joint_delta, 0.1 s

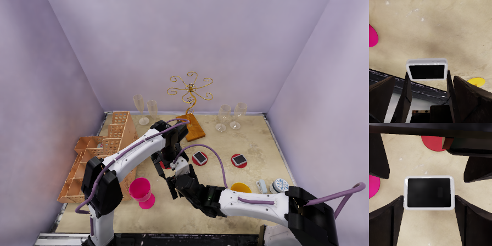R joints 65 88 47 5 28 18, 233 29 107, 72 45 -53, 53 -85 0, 71. L joints -39 113 104 -80 -2 -68, 266 51 139, 2 1 -100, 48 -88 0, 87. Camera -54 9 814, 67 -1 -74, -1 -100 0

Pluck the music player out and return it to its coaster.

R498488489507514502488 L498515502499512483500
